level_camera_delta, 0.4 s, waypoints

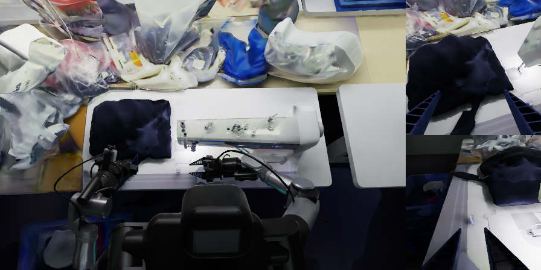R -63 1271 233, -96 28 1, 1 0 100, 38. L -327 1092 266, 18 57 80, 97 2 -24, 103. Camera 1323, 0 95 30, 100 0 0

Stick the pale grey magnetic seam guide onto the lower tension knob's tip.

R461527500500500499499
